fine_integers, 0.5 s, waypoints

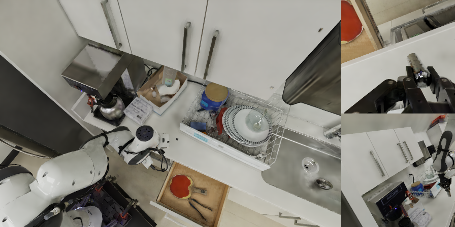R 508 -39 163, 12 3 -99, 11 99 4, 26. Camera 338 -293 1185, 34 29 -89, 64 -77 -1
50849,-3888,16314,1774,30187,508,2625

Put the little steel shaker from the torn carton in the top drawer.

48095,-8807,14508,1608,30072,469,23
